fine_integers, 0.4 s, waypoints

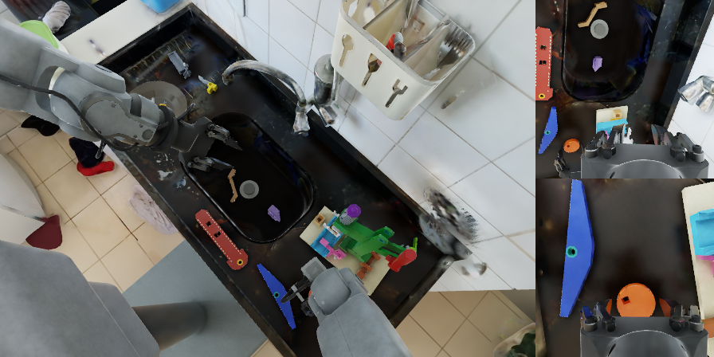R 390 -250 174, 1 -2 -100, 100 -7 1, 71. L 423 84 476, 47 -34 -82, 88 21 42, 40. Camera 293 -157 1080, 23 25 -94, 73 -68 0
39030,-25031,17411,22818,21232,-122,7096,42306,8421,47643,16629,19058,767,4019

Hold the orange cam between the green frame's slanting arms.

39050,-25054,17429,22791,21238,-137,3142,42303,8418,47637,16631,19050,777,4084
